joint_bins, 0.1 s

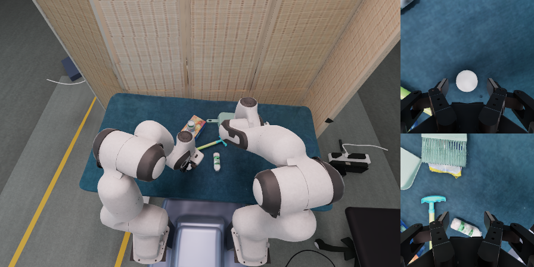R joints 8 -11 0 -148 0 137 24, 424 -191 178, -1 0 -100, -88 -48 1, 57. L joints -10 8 -15 -158 9 166 43, 343 75 30, -1 0 -100, -85 52 1, 64. Camera -154 -3 1208, 52 1 -86, 2 -100 0

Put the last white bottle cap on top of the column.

128 128 128 128 128 128 128 172 127 130 129 128 130 130 127 181
